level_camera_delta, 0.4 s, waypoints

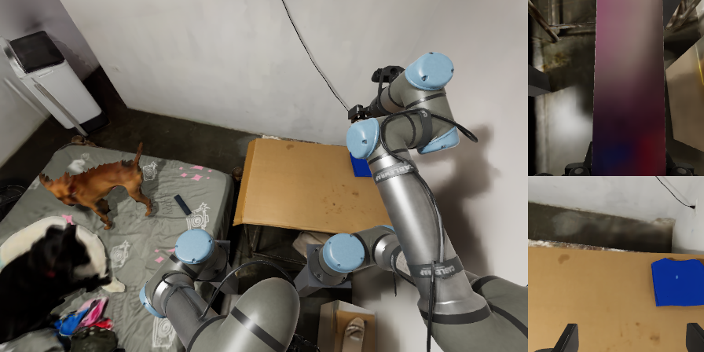R 342 552 561, 4 88 47, 100 -1 -5, 88. L 101 1157 -75, 10 95 29, 95 -1 -30, 48. Camera 1874, 1 85 53, 100 -1 0

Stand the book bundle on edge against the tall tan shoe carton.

L576534501500496500461
